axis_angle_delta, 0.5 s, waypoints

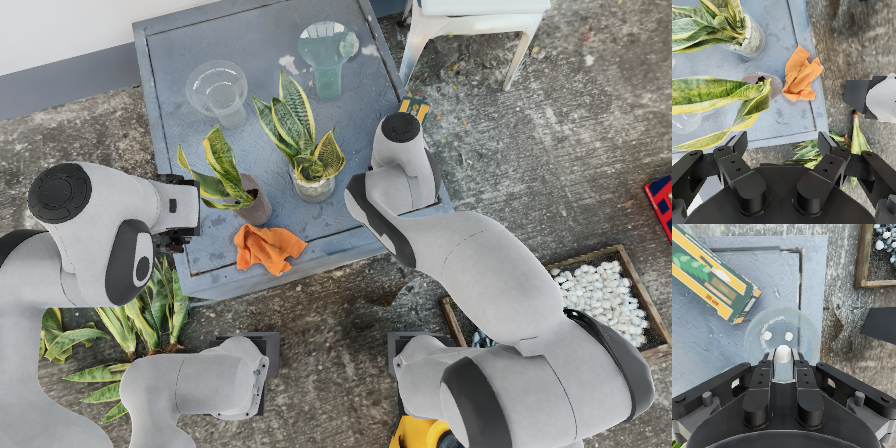R 464 -153 507, 3 -3 -100, -96 -28 -2, 18. L 325 278 721, 20 2 -98, -98 -1 -20, 85. Camera 127 -37 1394, 26 2 -97, -1 -100 -2

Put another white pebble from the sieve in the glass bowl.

right position: 0.3 1.4 -3.3; rotation: 0.66 0.74 -0.10 2.6; gripper: 0.0
